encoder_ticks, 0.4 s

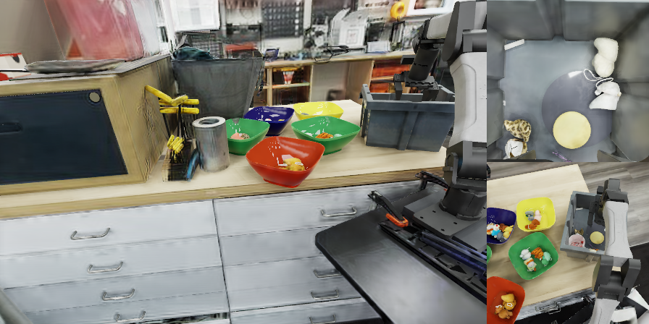R joints -43 130 123 -63 -1 1, 359 -325 119, 27 -22 -94, -69 -72 -3, 74. Camera -182 564 386, 82 -33 -48, -41 -91 -6
1563,3528,3452,1331,2038,2065,74

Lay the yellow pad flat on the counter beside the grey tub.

1558,3627,3494,1334,2048,2054,74
